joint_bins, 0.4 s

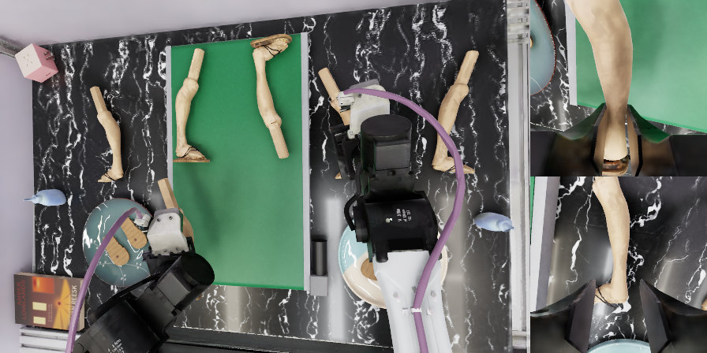R joints 5 119 93 -30 -5 -7, 500 -250 90, 56 14 -81, 24 -97 0, 47. L joints -46 110 93 -68 -21 -51, 279 77 117, 31 20 -93, 15 -98 -16, 20. Camera 453 -198 705, -1 20 -98, -1 -98 -20

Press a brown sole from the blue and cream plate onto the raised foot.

128 128 128 128 128 128 134 128 130 125 134 126 132 0
